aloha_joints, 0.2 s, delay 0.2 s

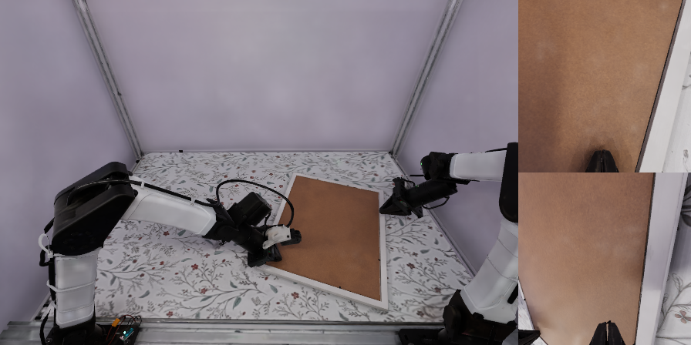R joints -11 103 64 -43 -37 10, 349 -365 63, 23 56 -79, -25 -75 -61, 0. L joints -58 115 67 -8 18 25, 204 -30 27, 3 -62 -78, -100 -2 -2, 0. Camera -179 3 650, 77 2 -63, 2 -100 -2
[-1.018, 2.004, 1.174, -0.140, 0.313, 0.430, 0.00, -0.196, 1.802, 1.119, -0.759, -0.640, 0.179, 0.00]

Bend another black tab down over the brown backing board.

[-1.018, 2.017, 1.170, -0.179, 0.304, 0.437, 0.00, -0.257, 1.974, 1.301, -0.865, -0.678, 0.084, 0.00]
